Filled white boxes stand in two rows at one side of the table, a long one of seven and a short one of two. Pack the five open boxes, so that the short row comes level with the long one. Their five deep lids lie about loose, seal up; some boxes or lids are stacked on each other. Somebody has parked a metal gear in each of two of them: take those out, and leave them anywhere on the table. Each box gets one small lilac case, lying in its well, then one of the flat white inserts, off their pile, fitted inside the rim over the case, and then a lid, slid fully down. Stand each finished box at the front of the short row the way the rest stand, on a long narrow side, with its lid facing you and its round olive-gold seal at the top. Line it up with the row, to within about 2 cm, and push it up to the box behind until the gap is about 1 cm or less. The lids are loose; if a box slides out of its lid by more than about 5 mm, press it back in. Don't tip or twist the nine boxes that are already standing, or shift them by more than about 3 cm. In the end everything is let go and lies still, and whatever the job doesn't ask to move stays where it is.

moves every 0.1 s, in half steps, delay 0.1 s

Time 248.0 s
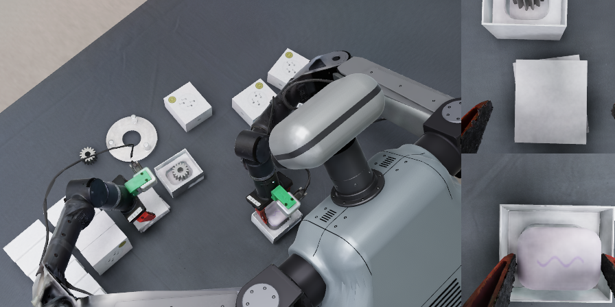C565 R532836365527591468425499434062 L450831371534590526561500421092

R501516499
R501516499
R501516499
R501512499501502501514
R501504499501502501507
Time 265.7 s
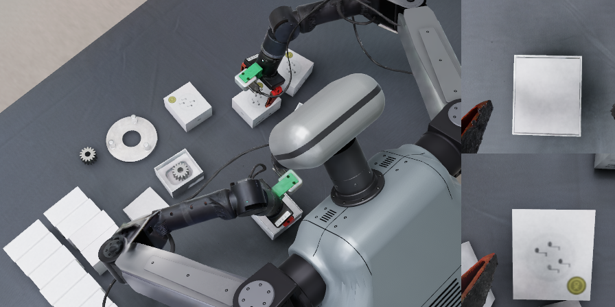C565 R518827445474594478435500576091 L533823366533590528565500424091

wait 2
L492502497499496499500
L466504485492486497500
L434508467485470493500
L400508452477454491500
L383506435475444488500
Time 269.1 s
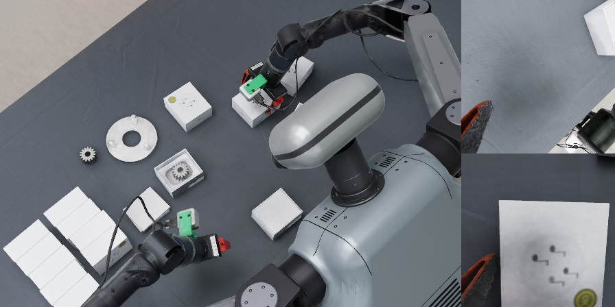C565 R518836447466593488436486575091 L493817336532590528592463515091

R491506503499500499500
R494510503497500497500
R497512500494500497500
R499514499493500496500
R500514497492500494500
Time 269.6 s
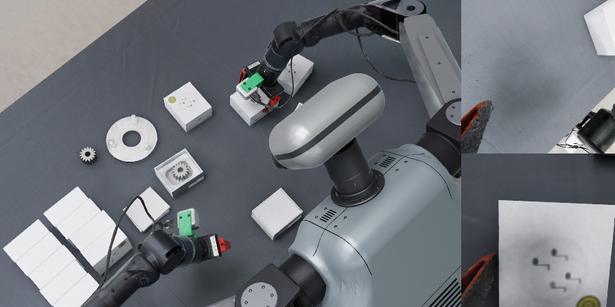C565 R517838448467593486436489576091 L493817336532590528592463515091

R500514494490500493500
R502514493490500490500
R502514493490498490500
R499508493493498496460
R499504496497500497460
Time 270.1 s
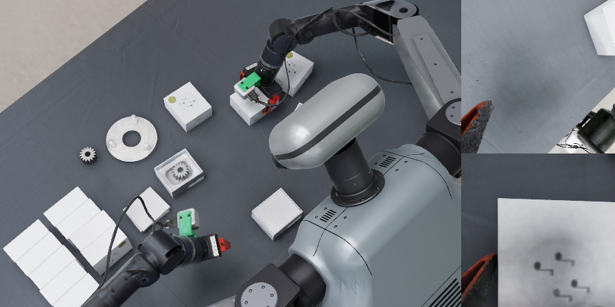C565 R517840447473594479435499576088 L493817336532590528592463515091

R501502496499500499460
R501504496499500499460
R501504496499500499460
R501492496
R501478496
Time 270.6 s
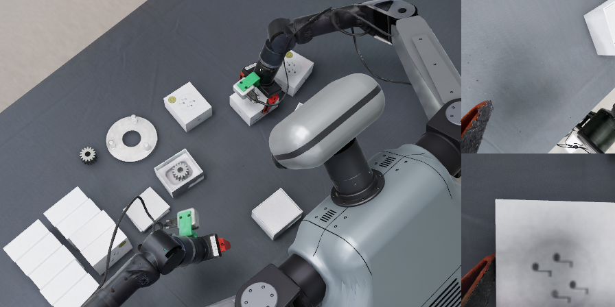C565 R517840447474594478436499576088 L493817336532590528592463515091

R501472499
R499468501
R496464504
R497460506
R498460507
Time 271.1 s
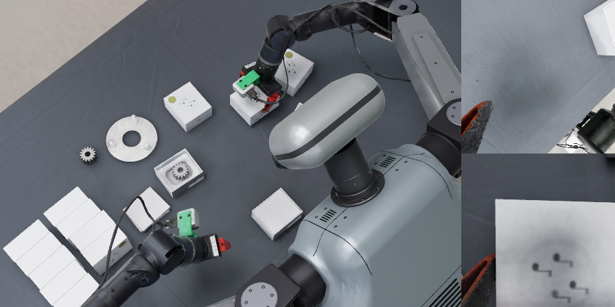C565 R517835445475594477435501576088 L493817336532590528592463515091

R498464507
R500466506
R500464506
R499460504
R498460507
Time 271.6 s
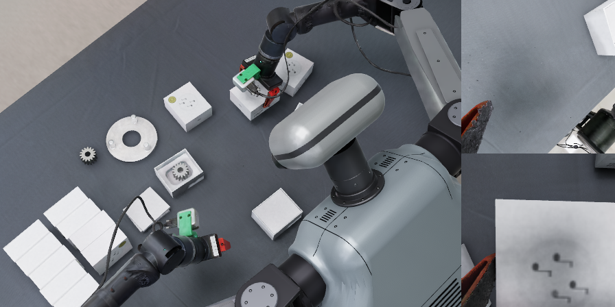C565 R517828446475594477435501576088 L493817336532590528592463515091

R499464504
R500478506
R499488504
R500494503
R500494503
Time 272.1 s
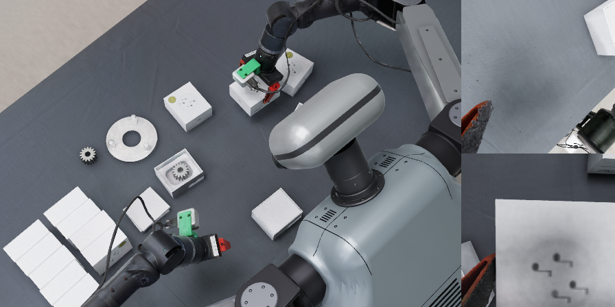C565 R517824446474594478435501576088 L493817336532590528592463515091

R500494503
R500494503
R500494503
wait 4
R500502492
R502506470500498497490
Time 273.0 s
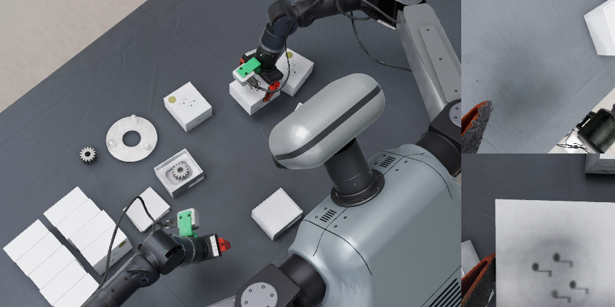C565 R517823446474594478436501577088 L493817336532590528592463515091

R504514441
R507520410499496496490
R513524381496494493490
R517524363496492493490
R522518350496492496490
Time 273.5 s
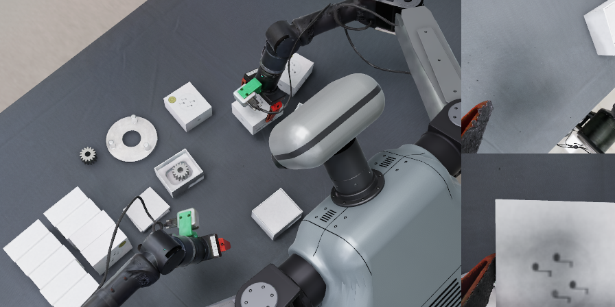C565 R519826426478595478436503577088 L493817336532590528592463515091

R529510343494492500490
R536502345491492503490
R540494352490494504490
R541488365491496506490
R540482380490496507490
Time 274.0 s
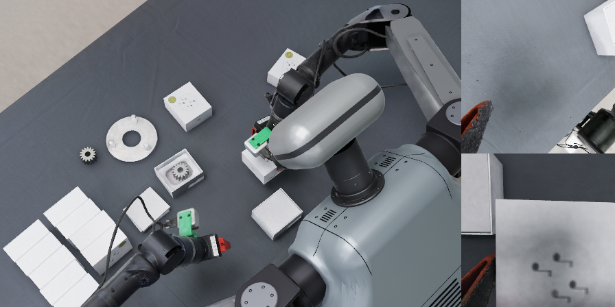C565 R527824392476593473436506577088 L493817336532590528592463515091

R537480400487498507490
R531484425490498504490
R519492454494498503490
R507498476
R502502490
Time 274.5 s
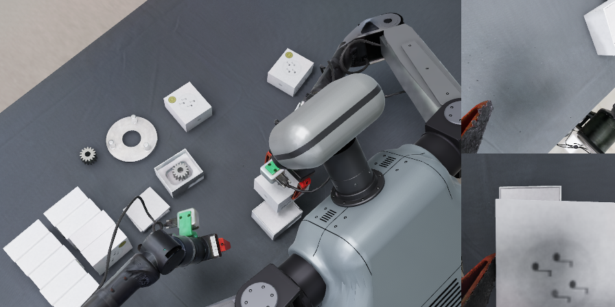C565 R533821377473591467436508576088 L493817336532590528592463515091

R500502494
R499502496
R500502494
R500502494
hold
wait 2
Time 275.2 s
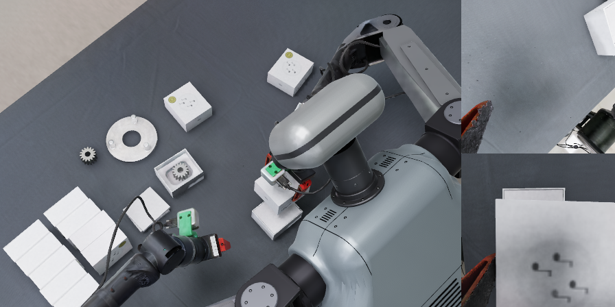C565 R533821377473591467435508576088 L493817336532590528592463515091

hold
R499508493
R499522479503496500490
R500528469
R502518473
R502506487
hold
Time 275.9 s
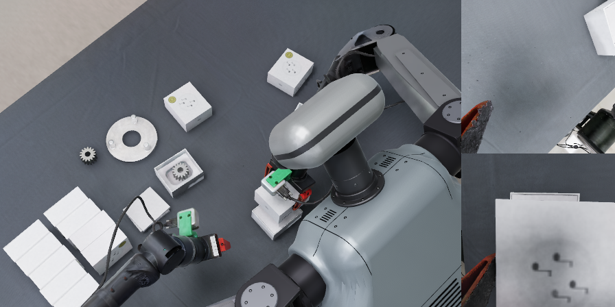C565 R533825372474591467433508574088 L493817336532590528592463515091

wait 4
R497506497
R494510491
R495512486
R496512482
R496512482
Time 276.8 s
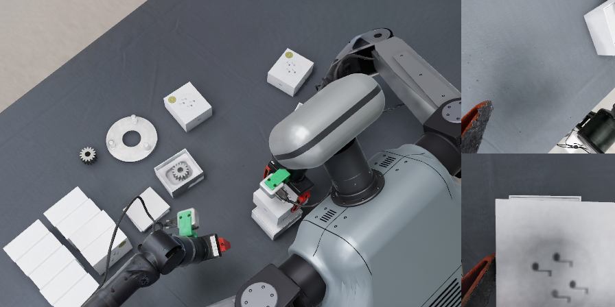C565 R532826371474591468434507575088 L493817336532590528592463515091

R496510482
R499506487
R499504487
R499502487
R499502487
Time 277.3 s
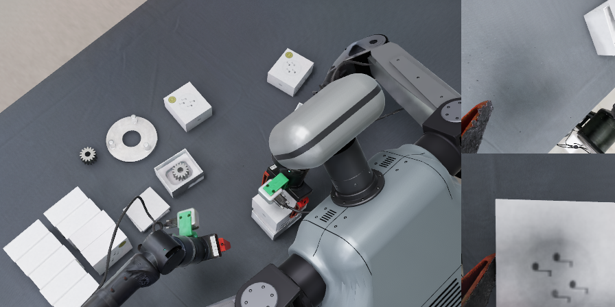C565 R532828368474591468434507575088 L493817336532590528592463515091

R499500487
R499500487
R500500489
R502500487
R502500487
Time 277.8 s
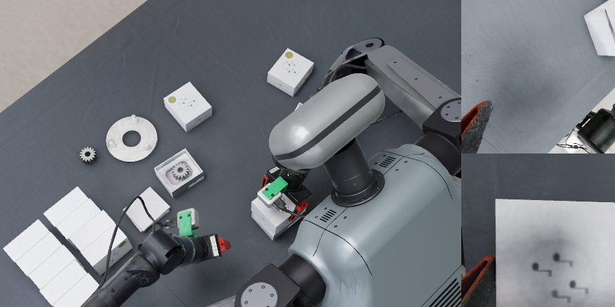C565 R531828366474591468434507575088 L493817336532590528592463515091

R500500486
R500500489
R502502493
R503504497
R501506499
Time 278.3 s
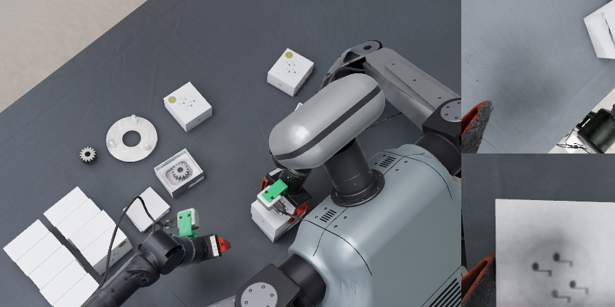C565 R531828365474591468434507575088 L493817336532590528592463515091

R501506499
R501506499
R501506499
R501508501
R501506501
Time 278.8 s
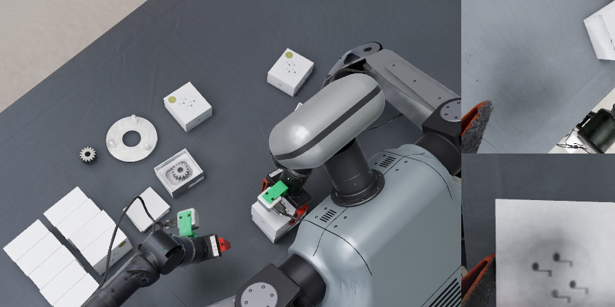C565 R531829364474591468433507574088 L493817336532590528592463515091

R501506501
R500506500
R500508500
R501508501
R501508501
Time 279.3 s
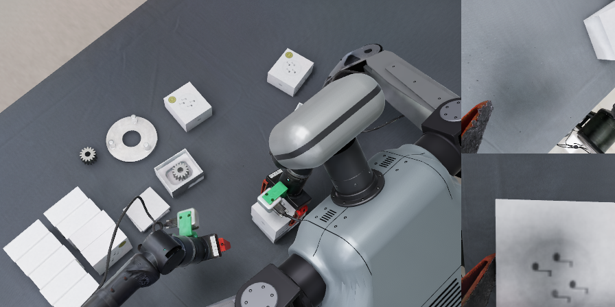C565 R531830364474591468433507574088 L493817336532590528592463515091

R501506501
R500504500
hold
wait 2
R500508500503500503490
R500512500508500506490
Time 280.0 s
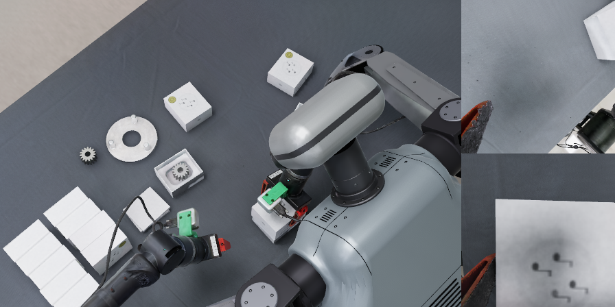C565 R531831364473591468433506574088 L493817336532590528592463515091

R504514499510500504490
R506514494510500504490
R504508490506500503490
R506508489
R503508492
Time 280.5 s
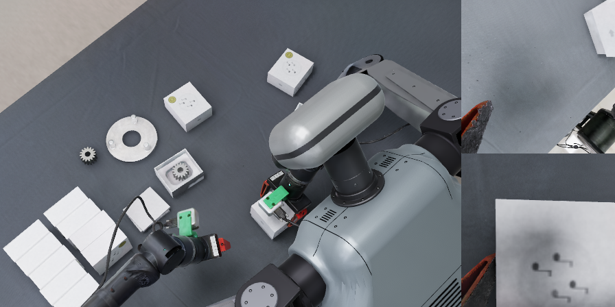C565 R531835366470592476435499576088 L493817336532590528592463515091

R503508494
R503508494
R503510497
R501510499
R501508499500500497490
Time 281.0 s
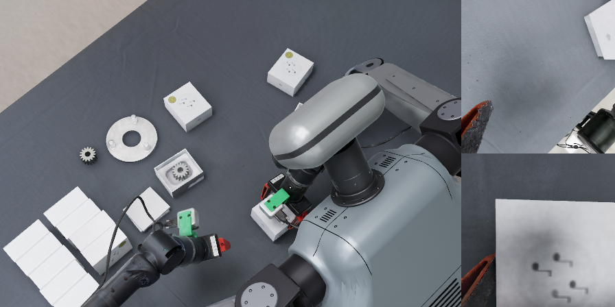C565 R532837365470592475434499575088 L493817336532590528592463515091

R500506497
R500506500
R501506499
R500506497501498499490
R500506497
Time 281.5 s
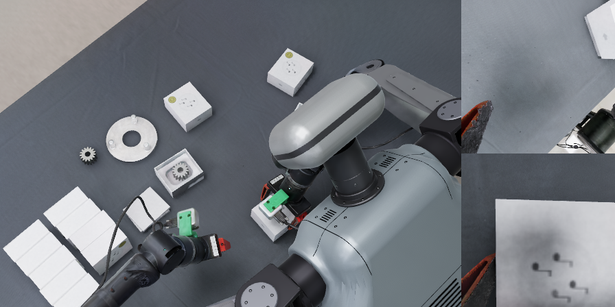C565 R532838365471593476434499575088 L493817336532590528592463515091

R500506497
R501504496
R500504497501500499490
R500504497
R500506497503500497490
